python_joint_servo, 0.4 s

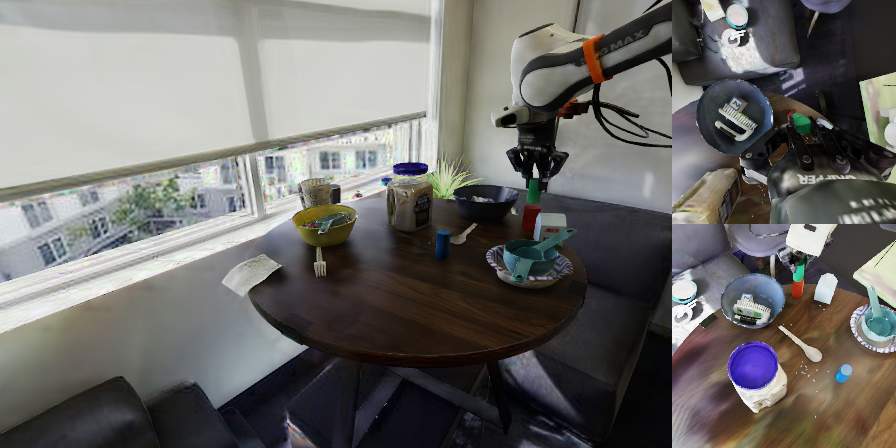R joints 11 6 -33 -105 -13 112 -92, 536 -267 120, -6 -26 -96, -97 25 0, 29. Camera 295 642 374, 68 -63 -37, -70 -71 -7
arm.servo_j([0.191, 0.113, -0.573, -1.830, -0.222, 1.951, -1.602])
arm.gripper.move(0.029)

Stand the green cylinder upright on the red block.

arm.servo_j([0.192, 0.116, -0.573, -1.859, -0.226, 1.982, -1.595])
arm.gripper.move(0.000)
